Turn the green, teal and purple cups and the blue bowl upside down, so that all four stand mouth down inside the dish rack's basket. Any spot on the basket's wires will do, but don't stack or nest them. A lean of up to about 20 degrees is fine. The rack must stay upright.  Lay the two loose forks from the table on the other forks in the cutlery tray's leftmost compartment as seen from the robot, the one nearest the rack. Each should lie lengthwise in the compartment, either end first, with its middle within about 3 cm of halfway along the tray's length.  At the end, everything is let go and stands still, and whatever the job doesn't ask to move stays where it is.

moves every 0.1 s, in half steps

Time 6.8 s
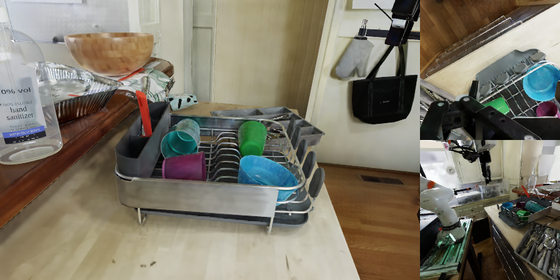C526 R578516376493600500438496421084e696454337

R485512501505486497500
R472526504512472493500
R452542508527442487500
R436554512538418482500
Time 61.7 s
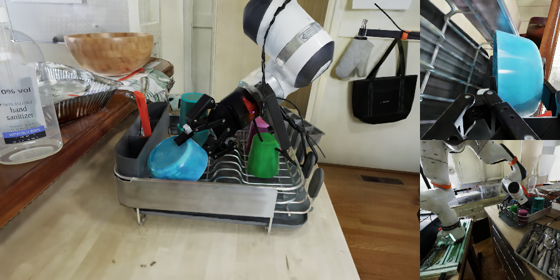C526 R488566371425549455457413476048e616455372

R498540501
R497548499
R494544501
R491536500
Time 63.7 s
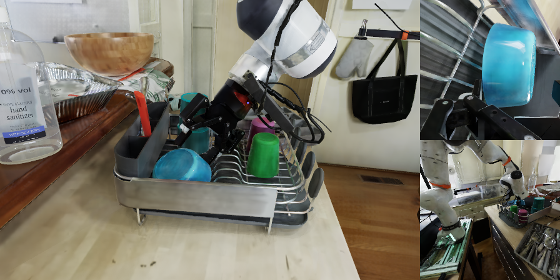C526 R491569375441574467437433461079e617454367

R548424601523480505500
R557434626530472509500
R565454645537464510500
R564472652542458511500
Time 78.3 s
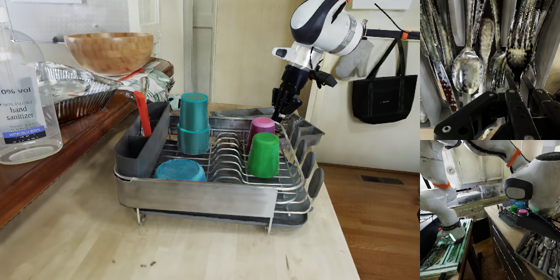C526 R554582452472595491529500404010e630452382

R541516466
R517510477
R507496483503496505490
R501490486503496505490
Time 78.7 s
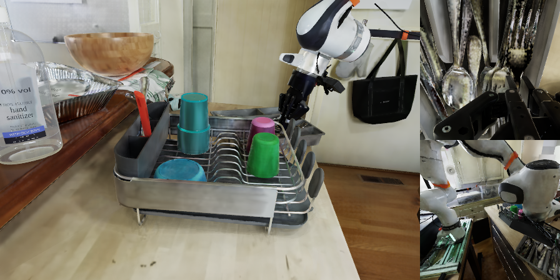C526 R557585451471595491527499404010e631451381

R500490487503496505490
R500490487503496505490
R502490487502496504490
R503488489
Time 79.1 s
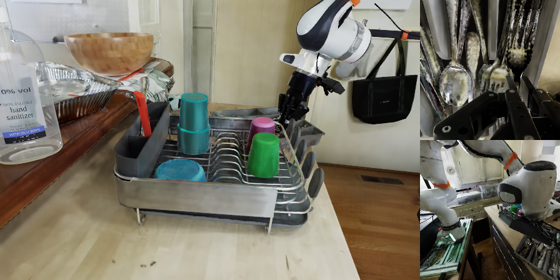C526 R557585449470595492528500404010e631451381

R505488493
R505492497
R504496500
hold
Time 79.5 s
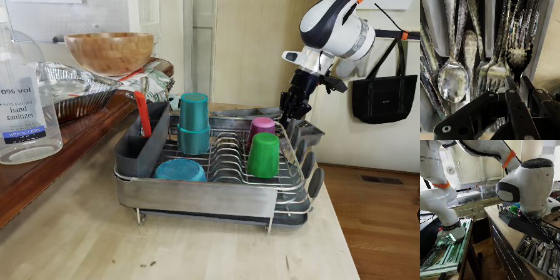C526 R557583449470595492529501404010e633450380

hold
R498504501
R496504502
R496504502
R498504501
R499504503
R499504503
R499504503
R499504503
R497502504
R497502504
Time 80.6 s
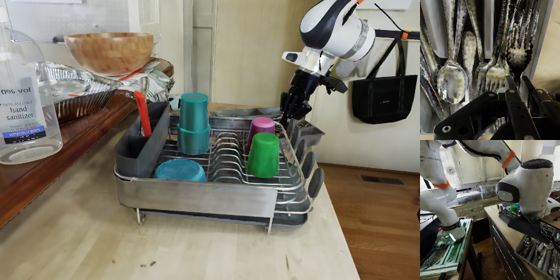C526 R558583448470595492529501404010e633450380

R497500504
R497500504
R497498504
R497498504
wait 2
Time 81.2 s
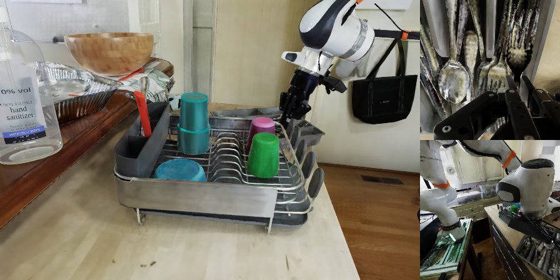C526 R557583449470595492529501404010e632450380

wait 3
R500516500
R498530501498502501490
R496540502
R496544505
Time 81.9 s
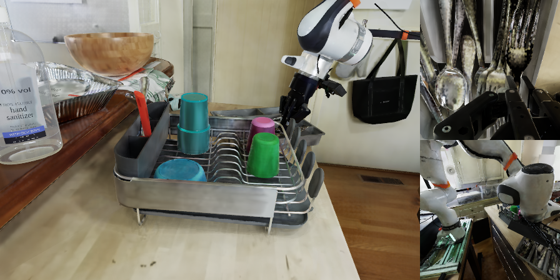C526 R557587449470595491527499404010e631451381

R494534506
R494522506
R494508506
R495500503
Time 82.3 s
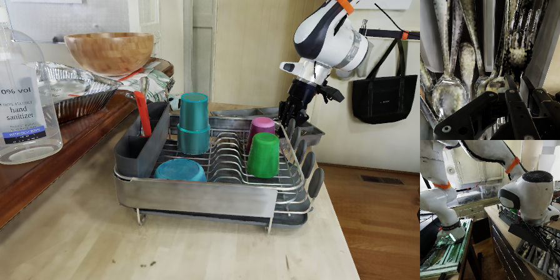C526 R557590449470595490527499404010e629453383

R495496503504500503514
R496494502504500503509
R498494501503500501509
R498492501
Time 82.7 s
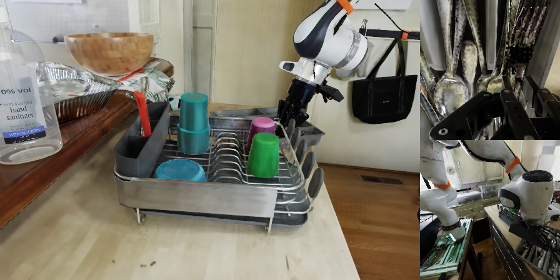C526 R557590449470595491527500404019e629453383

R492474493
R483456486497502499500
R438456481492504498500
R396460477486506496500
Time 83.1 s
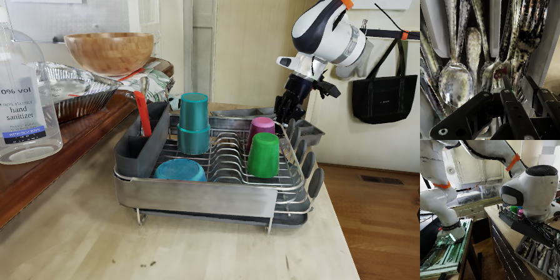C526 R554587450469595491527499404019e629452383

R358470486485506494500
R341486500486506492500
R333502515487506489500
R333512527487506489500
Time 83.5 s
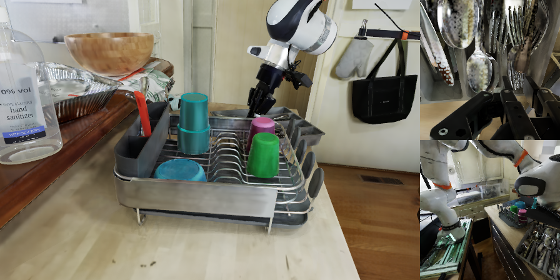C526 R529580448469594485524492403019e620458385

R331514532487506489505
R328514534487506489505
R325512526486508487506
R322514517483510486500
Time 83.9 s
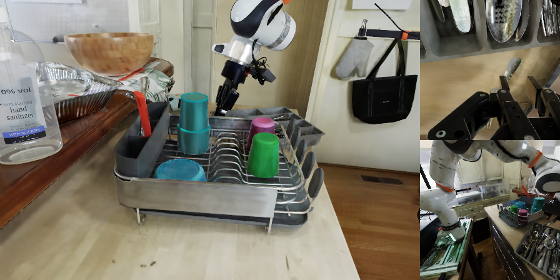C526 R508580451471593479522485403025e608469391

R333518497477512483500
R349524486476514481500
R387520493482512484500
R404516504493508492500
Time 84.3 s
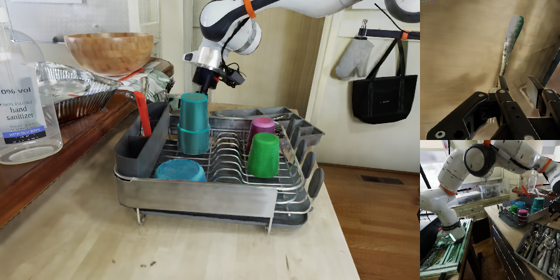C526 R487585447476591467514469406027e596492398

R425512504499506494500
R456514499501504493500
R476518497502502492500
R488514495502502492500
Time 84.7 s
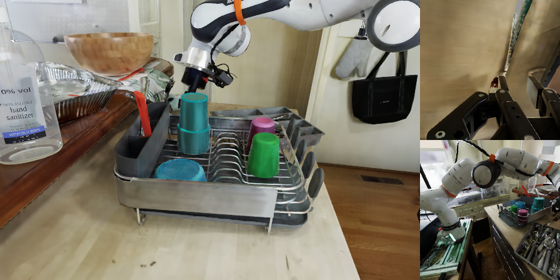C526 R480586448475591466513468406027e592504400

R494508494502502492500
R497502495502502492500
R501502493502502492500
R499502494503500494500
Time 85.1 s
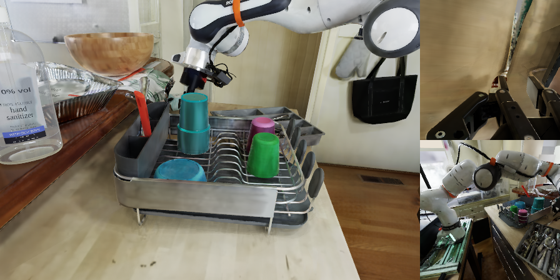C526 R480586447477591466512468406027e592506400

R499504494
R500504496
hold
R504502503
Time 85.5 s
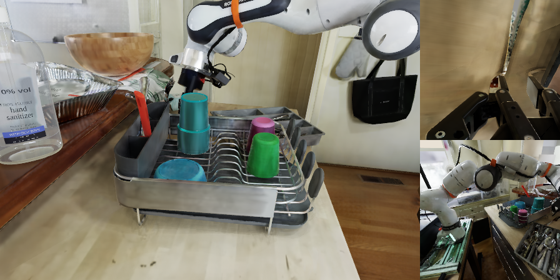C526 R479586446478592467511469406027e591507400

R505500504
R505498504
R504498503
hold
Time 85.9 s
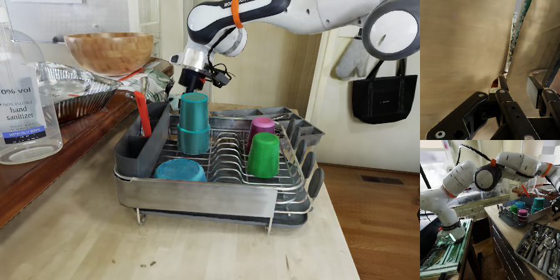C526 R480586447479592467511469406027e591507400

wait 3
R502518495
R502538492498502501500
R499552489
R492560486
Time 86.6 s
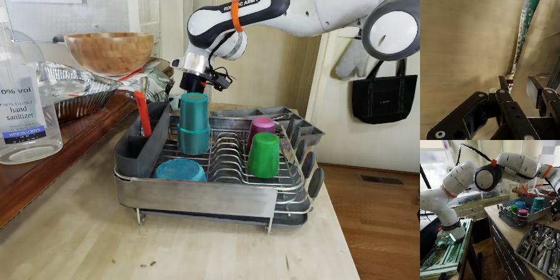C526 R481590446480592467510468406027e591507400

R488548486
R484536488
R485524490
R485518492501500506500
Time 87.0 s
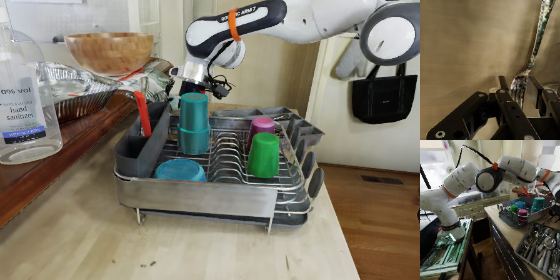C526 R480595445480592467510468406027e590509399

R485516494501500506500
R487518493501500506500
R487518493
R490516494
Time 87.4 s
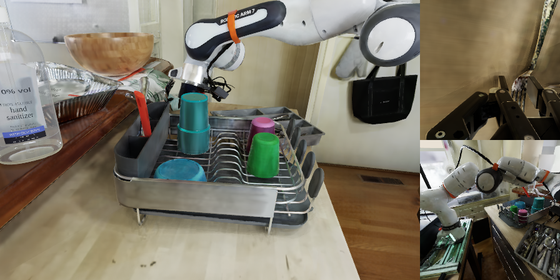C526 R480597445480592467510469405027e590510399

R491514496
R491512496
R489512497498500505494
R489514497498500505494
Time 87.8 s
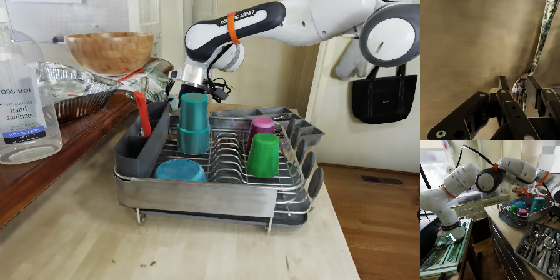C526 R480597445480592467510469405023e590510399

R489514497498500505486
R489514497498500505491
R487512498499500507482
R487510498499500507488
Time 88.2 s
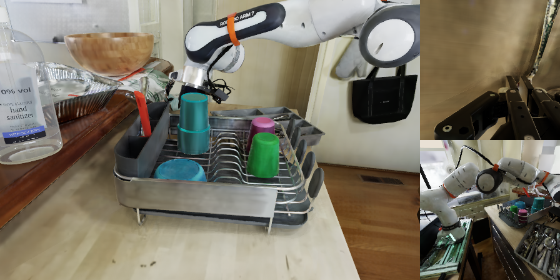C526 R480598444480592467509469406008e590510399

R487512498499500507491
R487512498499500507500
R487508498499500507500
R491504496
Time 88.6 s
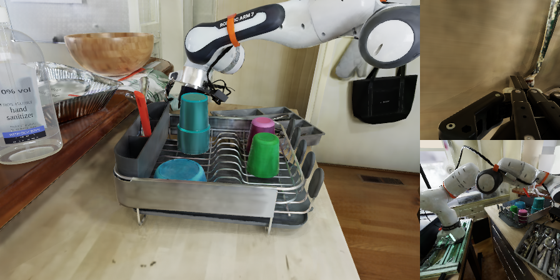C526 R480599445479592468509469405000e590510399

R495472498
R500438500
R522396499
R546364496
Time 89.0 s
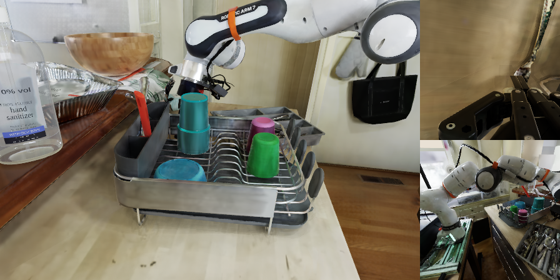C526 R478594446477592469510470405000e590508399

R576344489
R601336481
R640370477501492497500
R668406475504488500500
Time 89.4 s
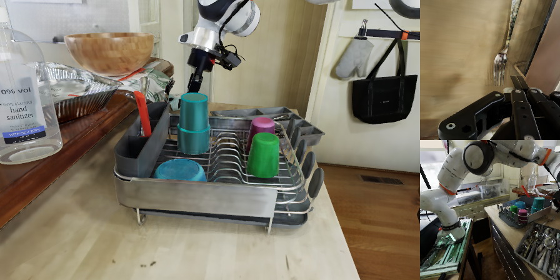C526 R487570448476592470512472405000e598486396

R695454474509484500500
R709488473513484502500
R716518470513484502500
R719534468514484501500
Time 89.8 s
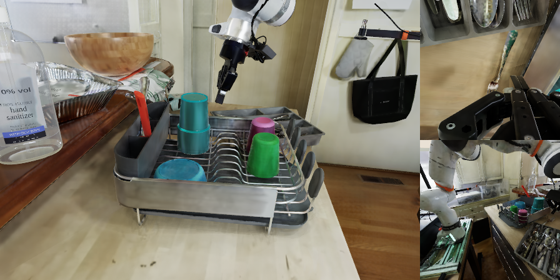C526 R512567449476594475519479404000e611466389

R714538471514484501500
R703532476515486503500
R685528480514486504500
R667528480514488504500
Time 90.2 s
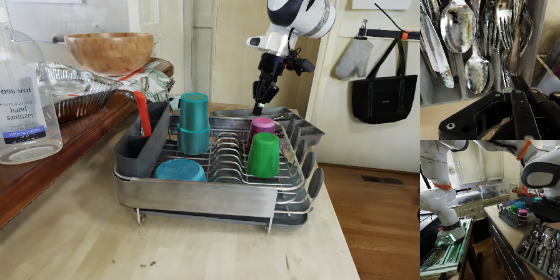C526 R539575449477595479525485404000e623456384

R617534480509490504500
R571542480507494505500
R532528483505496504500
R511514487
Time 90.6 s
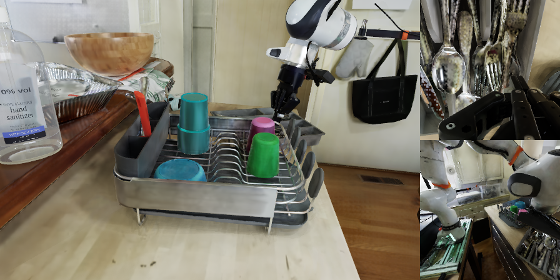C526 R551581447477596481528488405000e628453382

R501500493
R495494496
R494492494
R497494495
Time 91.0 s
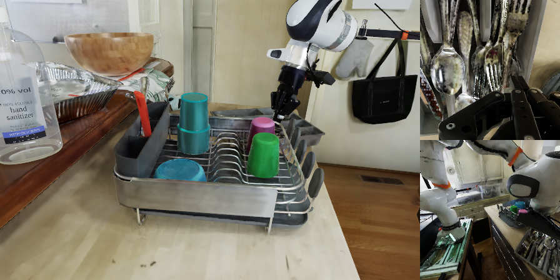C526 R551581447477596482529489405000e628452382

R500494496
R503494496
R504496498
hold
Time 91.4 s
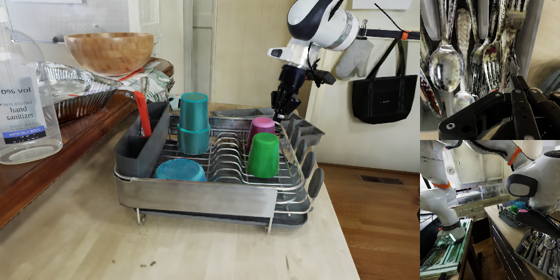C526 R551580446476595482529489405000e629452382

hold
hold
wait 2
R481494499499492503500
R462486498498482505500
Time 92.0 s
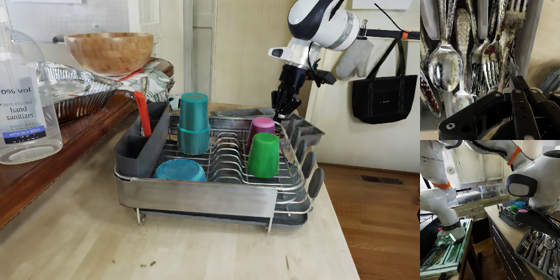C526 R551580446476595482531490405000e629452382

R418490492496462514500
R380498488493446517500
R349512486491436521500
R333524490491434521500
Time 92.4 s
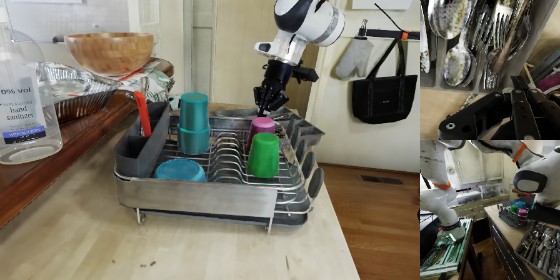C526 R535577442472593475555494416000e624455384

R326532494490434524500
R324534498490436524500
R324538502490430533500
R324540507491422539500
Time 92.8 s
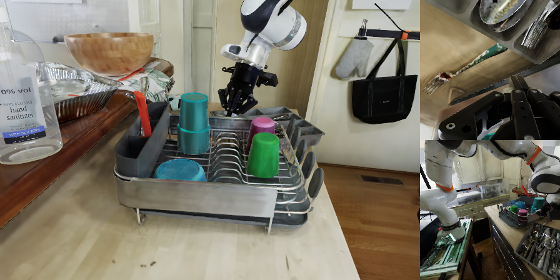C526 R511579438470588463580502440000e613468393

R337544513493418545500
R348548518492418548500
R385558515492438536500
R416566509495458523500
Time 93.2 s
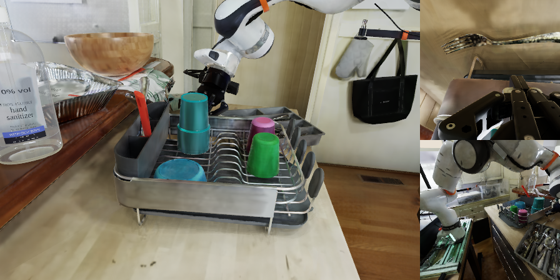C526 R492583438466579449593521471000e603486404

R451556506497476511500
R473540501499486503500
R489524501499490498500
R498514501500492496500
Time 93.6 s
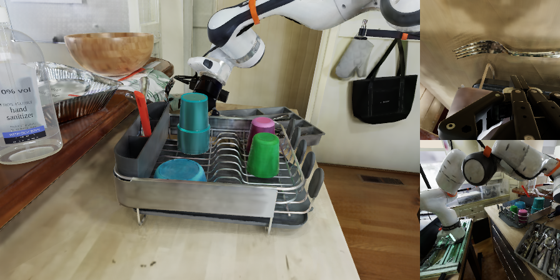C526 R486587439465577446594526476000e600496407

R502514499501494493500
R505518497501494493500
R504520498499496494500
R499514498
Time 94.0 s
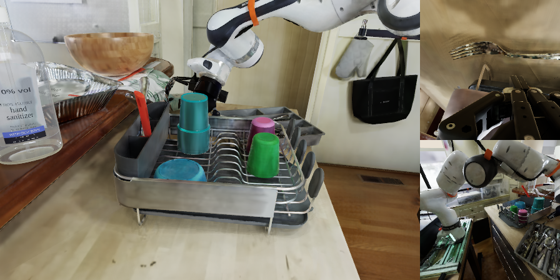C526 R487588439468577445595525479000e600498407

R496508500
R495502498
R497496499
R499496498
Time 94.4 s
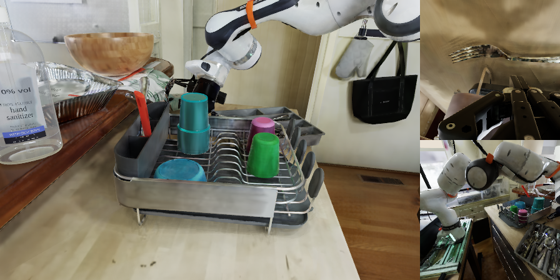C526 R486589439469577445595524479000e599500407

R503496501
R504498500
R504500500
R504500500
R504500500
R504500500
R504500500
R504500500
R504498498
R504498498
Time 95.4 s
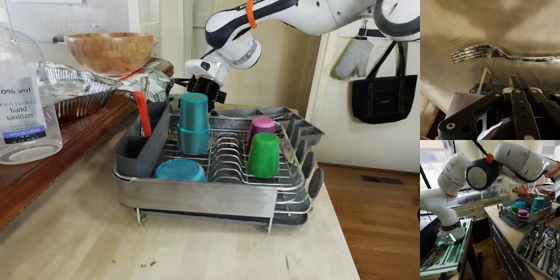C526 R487589439469577445595523479000e599500407

R504498498
R504498498
R504498498
R492518486500498500500
R482538476501494502500
R478548471
R475554475
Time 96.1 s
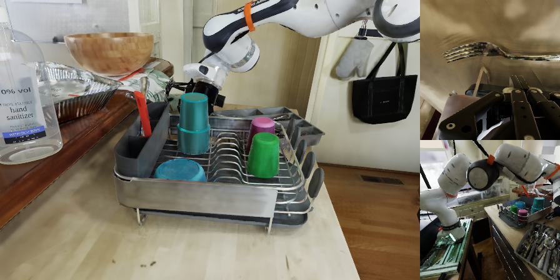C526 R486591436470577444595522480000e598501406

R477550487
R478540498505500504500
R482532505505500504500
R481528508505500504500
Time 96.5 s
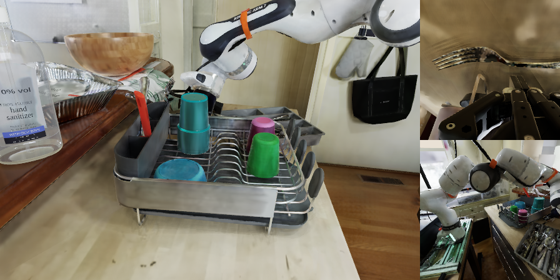C526 R485596432472577443596521481000e597503406

R482524510506500506500
R482522510506500506500
R483518523504500507500
R483514536503500505500
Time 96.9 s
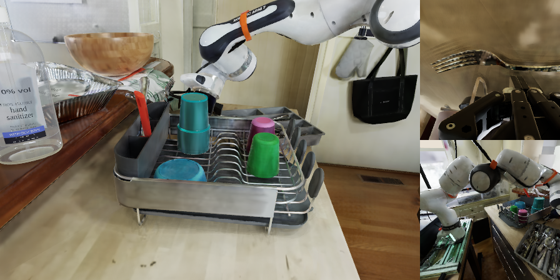C526 R485597432472577443596521481000e596503406

R483512552503500505500
R481510562503498505500
R482510564
R482510567
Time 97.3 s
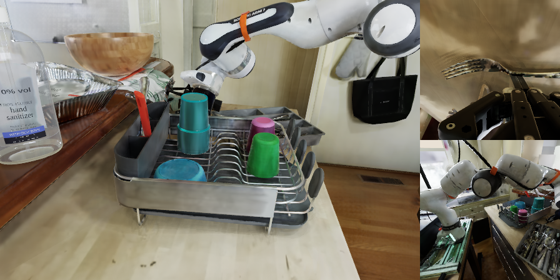C526 R485596439472578444596522482000e596510407

R488494559499506503500
R496476555499510503500
R501476543498540488500
R501474531496568472500
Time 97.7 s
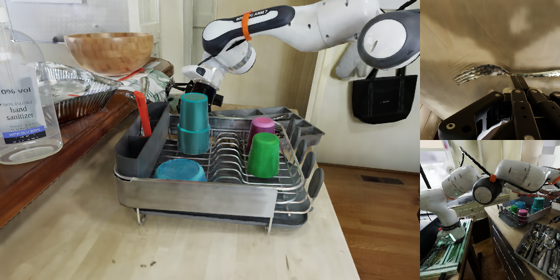C526 R484594446469579447594519473000e596514408

R501478522496596459500
R507480508494612451500
R513480500493620445500
R519482497493624445500
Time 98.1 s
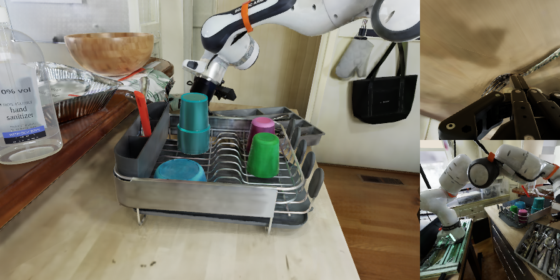C526 R483591450466587463568496427000e596499403

R520484498493626445514
R519486501494628447505
R515490503495622448507
R512494505497616449500
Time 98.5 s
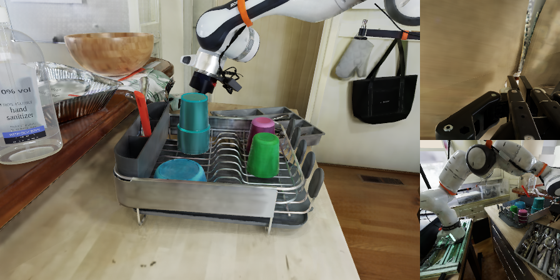C526 R486588450474594479509481402008e593490393

R506498506498594458520
R502500504498576467516
R496504505500546479513
R492508507501526488505
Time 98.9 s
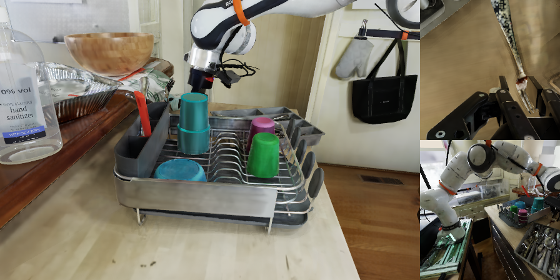C526 R488586450483598486469481407026e591490388

R488514504501510493500
R486518503
R483518502
R482518501
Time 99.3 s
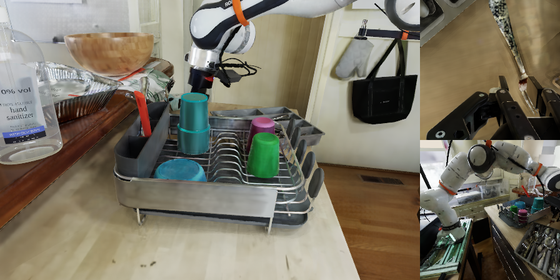C526 R489587450485598486466482408026e591491389

R483514502
R483506502
R488498502
R492494502
